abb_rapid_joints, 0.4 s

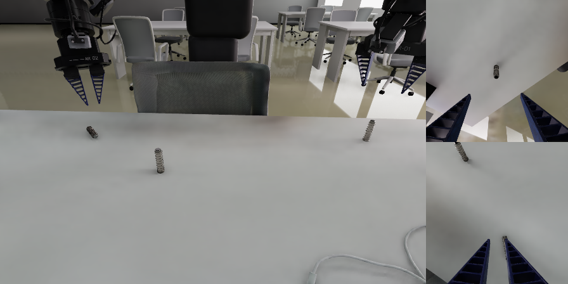R joints 4 -48 -4 -120 -54 74 -103, 329 -320 109, 41 24 -88, 50 -87 0, 26. L joints -54 78 -54 -95 81 83 106, 350 379 159, -6 6 -100, -74 -67 0, 80. Camera 902 -6 330, -86 -1 -51, -2 100 0
T_ROB_R: MoveAbsJ [3.9,-48.1,-4.4,-120.0,-54.4,74.4,-103.0], vmax, fine, tool0;
T_ROB_R: g_MoveTo 25.9;
T_ROB_L: MoveAbsJ [-53.6,77.9,-54.1,-94.8,81.5,83.3,105.7], vmax, fine, tool0;
T_ROB_L: g_MoveTo 79.6;

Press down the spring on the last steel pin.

T_ROB_R: MoveAbsJ [3.3,-50.2,-4.8,-114.7,-55.2,79.4,-105.9], vmax, fine, tool0;
T_ROB_R: g_MoveTo 26.3;
T_ROB_L: g_MoveTo 80.3;
